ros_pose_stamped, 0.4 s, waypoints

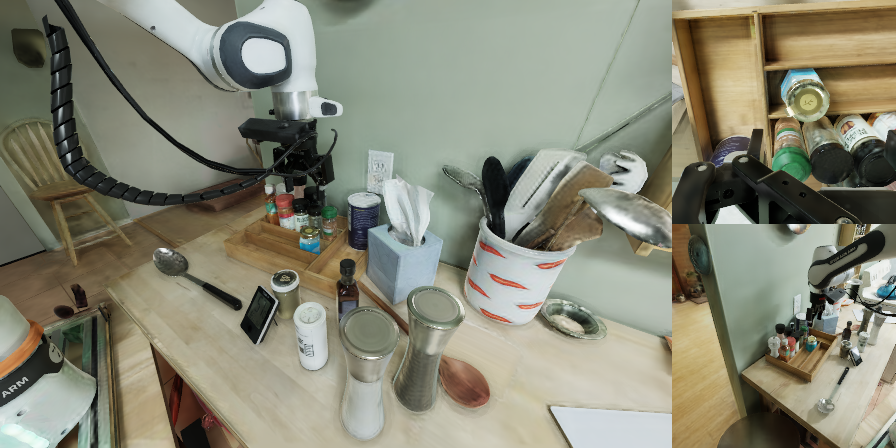R 533 -14 182, 0 0 -100, -28 96 0, 88. Camera 243 -482 424, 54 67 -51, 77 -64 -3
pose: {position: {x: 0.5330, y: -0.0140, z: 0.1823}, orientation: {x: -0.143, y: 0.990, z: -0.001, w: 0.000}}
gripper: {position: 0.0882}

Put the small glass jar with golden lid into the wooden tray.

finished: true
